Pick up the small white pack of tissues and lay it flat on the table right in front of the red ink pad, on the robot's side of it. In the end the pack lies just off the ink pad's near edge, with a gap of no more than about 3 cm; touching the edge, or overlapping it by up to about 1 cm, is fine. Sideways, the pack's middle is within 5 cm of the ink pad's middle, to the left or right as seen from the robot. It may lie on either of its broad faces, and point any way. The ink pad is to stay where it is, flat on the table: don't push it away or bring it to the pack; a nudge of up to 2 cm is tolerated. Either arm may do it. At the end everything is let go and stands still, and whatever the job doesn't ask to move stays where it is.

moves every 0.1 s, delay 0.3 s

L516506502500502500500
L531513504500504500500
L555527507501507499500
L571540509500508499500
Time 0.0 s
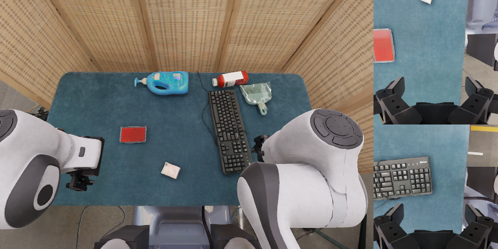C569 R554647270502600498501498400085e553560154 L427646269499600497500497400085e429559154

L577554508500509499500
L577562508499509499500
L572569508498509499500
L568573508498509499500
L562578508498509499500
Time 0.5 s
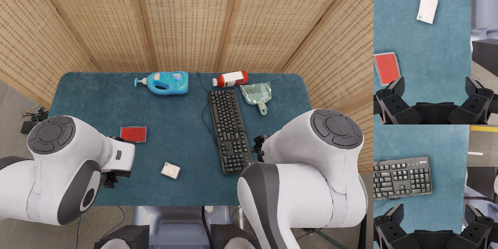C569 R554647270502600498501498400085e553560154 L450657272498600501488501401085e429556162

L558583508498509498500
L548584506498509498500
L539584505497508498500
L526572504497506499500
L518560505498504499500
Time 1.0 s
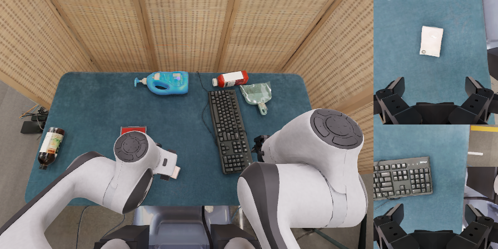C569 R554647270502600498501498400085e553560154 L472683275499600502475502403085e433552185

L513539506
L509522506
L505510507
L502504507
L501503506
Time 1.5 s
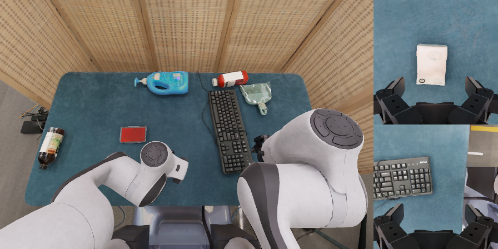C569 R554647270502600498501498400085e553560154 L479703274500600500469500405085e438554207

L500503504
L500504503
L500504502
L500503502
L500502501
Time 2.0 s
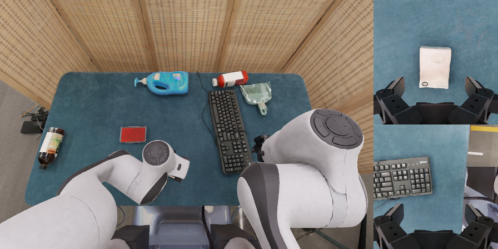C569 R554647270502600498501498400085e553560154 L479703275500600500469501405085e439555210

hold
hold
hold
hold
L505510498500503501500
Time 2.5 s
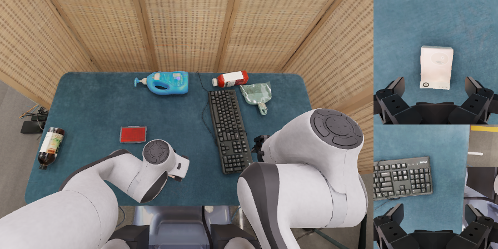C569 R554647270502600498501498400085e553560154 L479704276501600500469500405085e439555212

L510521496500505501500
L510529495500505500500
L509534495499503499500
L507530497
L505524499
L504514501
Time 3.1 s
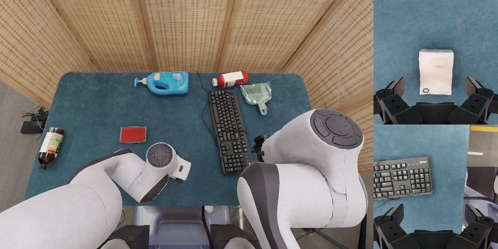C569 R554647270502600498501498400085e553560154 L481709275500600501465501406085e440557217

L504507501
L504502501
L504500500
L503499500500501501460
L503499499500501501460
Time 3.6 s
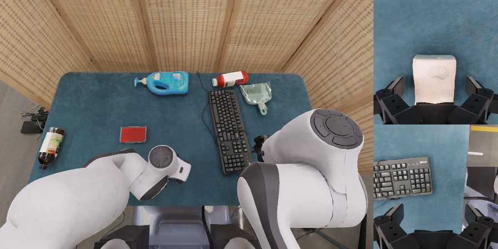C569 R554647270502600498501498400085e553560154 L481716275501600500465500406085e442560224

L502500499500500501460
L501500499500500500460
L500500499500500500460
L499500500500500500467
L499500500499500500474
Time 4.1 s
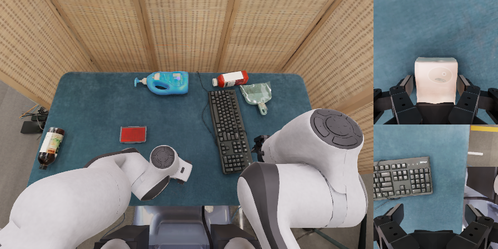C569 R554647270502600498501498400085e553560154 L482715275500600500464500407053e442561224

L499500499499500500474
L499500499499500500474
hold
hold
hold
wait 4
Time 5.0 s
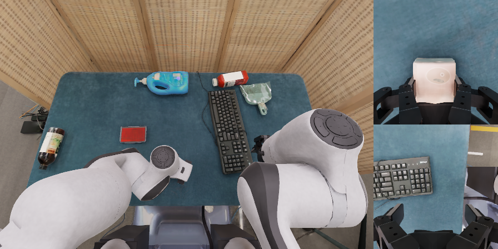C569 R554647270502600498501498400085e553560154 L482715275500600500465500406046e442561224

hold
hold
L498488500
L497475500
L487465505501488500490
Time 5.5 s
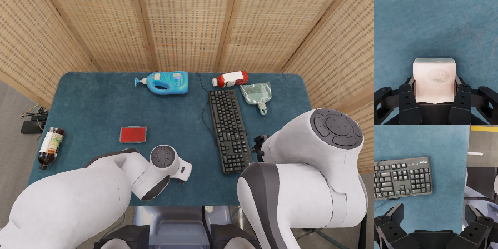C569 R554647270502600498501498400085e553560154 L482715275500600500464500407046e442560223

L478457510502476501490
L465460513503466501490
L457466513503460502490
L451475512503458502490
L449482512502457502490
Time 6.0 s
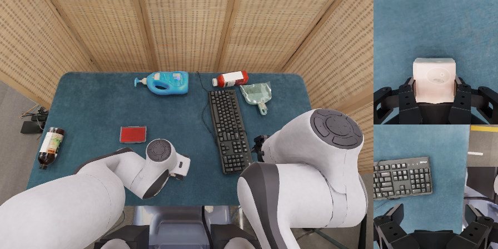C569 R554647270502600498501498400085e553560154 L478707277501600497481497402046e439557217

L449488512502456501490
L450491512502456501490
L451494513502456501490
L452495513502456501490
L453497513502456501490
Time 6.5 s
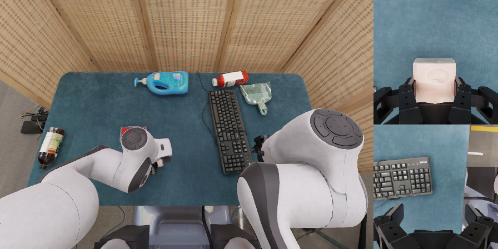C569 R554647270502600498501498400085e553560154 L460702284501600498534498406046e435555211

L454498515502456501490
L455503517502456501490
L456507519502456501490
L467516519502465501490
L477523518502475501490
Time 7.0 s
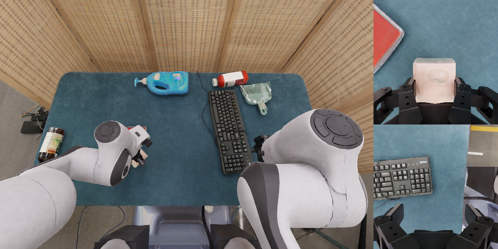C569 R554647270502600498501498400085e553560154 L442702288501600498578498437046e431555213

L489526516502486501490
L496526514502492501490
L499523512503496501490
L499519512503497502490
L498515511503498502490
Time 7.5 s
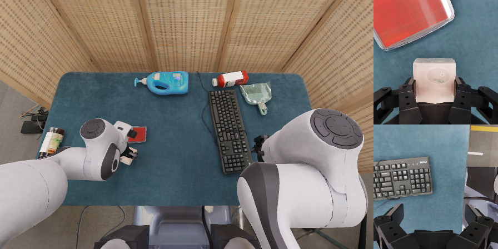C569 R554647270502600498501498400085e553560154 L433709291502600497593498464046e428557220

L498512511503498502490
L499509511504499502490
L499507510504499502490
L499504510504499502490
L500502509503499501490
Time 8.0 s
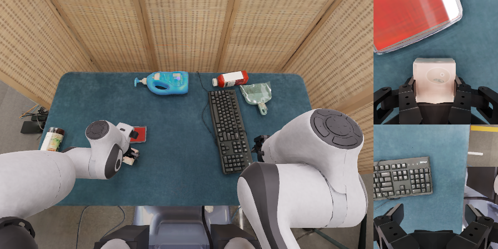C569 R554647270502600498501498400085e553560154 L433715292502600497594498465046e428560226

L500502508503499501490
L500502508503499501490
L500502507503499501490
L500502506
L500502504
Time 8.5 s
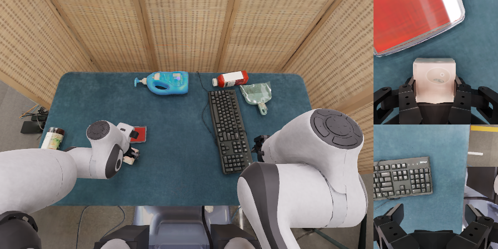C569 R554647270502600498501498400085e553560154 L433715293501600498594498465046e428561228

L500501502
hold
hold
hold
L500501500500500500526
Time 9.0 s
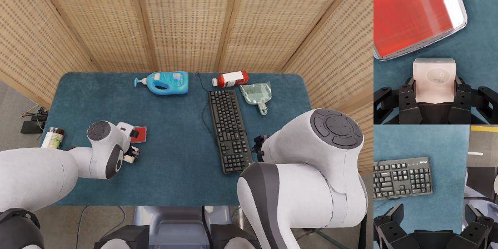C569 R554647270502600498501498400085e553560154 L432715295501600500594500466046e428561228

L500501500500500500526
L500501500500500500526
L500500500500500500519
L500497500500500500510
L500496501
